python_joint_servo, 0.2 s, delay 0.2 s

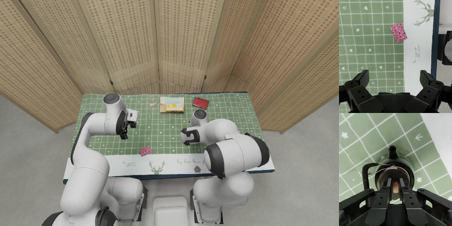R joints -4 2 15 -156 -2 160 87, 402 -169 91, 4 0 -100, -87 48 -3, 11. L joints 0 -41 0 -154 0 112 44, 323 251 317, -2 0 -100, -100 -1 2, 85. Camera -87 -7 1261, 49 1 -87, 3 -100 0
right.servo_j([-0.065, 0.028, 0.264, -2.725, -0.038, 2.793, 1.524])
right.gripper.move(0.011)
left.servo_j([0.001, -0.720, 0.001, -2.685, 0.005, 1.946, 0.772])
left.gripper.move(0.085)

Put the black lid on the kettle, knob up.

right.servo_j([-0.071, 0.003, 0.186, -2.821, -0.766, 3.017, 2.167])
right.gripper.move(0.000)
